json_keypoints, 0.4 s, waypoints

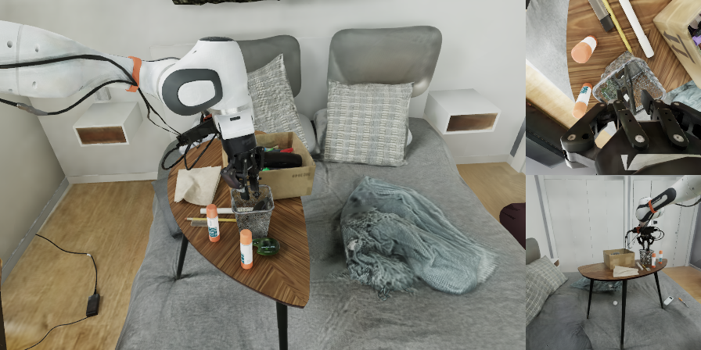R 750 -121 129, 9 -18 -98, 88 47 -1, 35. Camera 462 -728 652, 38 72 -58, 88 -47 0
{"arm": {"points": [739.3, -99.5, 246.8, 725.9, -133.6, 129.3, 774.0, -107.9, 129.0]}}

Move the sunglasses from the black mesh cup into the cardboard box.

{"arm": {"points": [748.8, -113.1, 192.2, 734.6, -149.3, 75.5, 782.1, -123.8, 74.3]}}
